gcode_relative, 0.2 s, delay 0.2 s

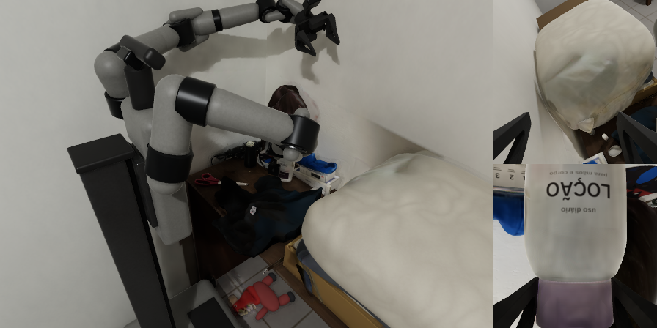R 504 40 165, 76 41 -51, -48 88 -1, 59. L 506 -83 564, -9 -87 -48, -90 28 -34, 75. Camera -196 -680 763, 48 67 -56, 82 -58 0

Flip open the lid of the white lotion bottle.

T1 G91 G1 X0.6 Y3.4 Z-2.8 A0.0 B0.0 C0.0 S19.3
T2 G91 G1 X0.0 Y0.0 Z0.0 A0.0 B0.0 C0.0 S76.4
